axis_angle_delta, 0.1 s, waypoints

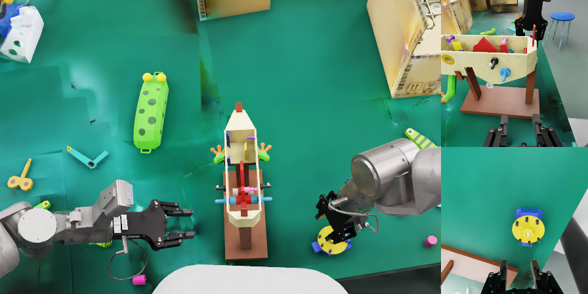R 329 -161 92, 4 22 -97, -94 -32 -11, 35. L 340 98 115, 11 -92 -37, -99 -11 0, 36. Camera 7 -6 1010, 48 3 -88, -4 -100 -6

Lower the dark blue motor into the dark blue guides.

right position: 0.9 2.5 3.5; rotation: 0.76 0.10 -0.65 26.3; gripper: 4.1
left position: -1.3 -7.2 -1.2; rotation: -0.66 -0.01 -0.75 9.2; gripper: 3.7
